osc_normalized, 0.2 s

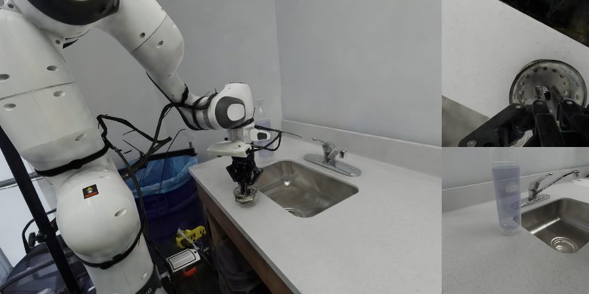R 383 115 48, -13 -8 -99, -40 92 -2, 13. Camera 69 -427 430, 40 86 -32, 87 -47 -17

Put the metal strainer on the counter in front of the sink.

[-0.005, -0.001, -0.037, 0.002, 0.004, -0.005, 1.00]
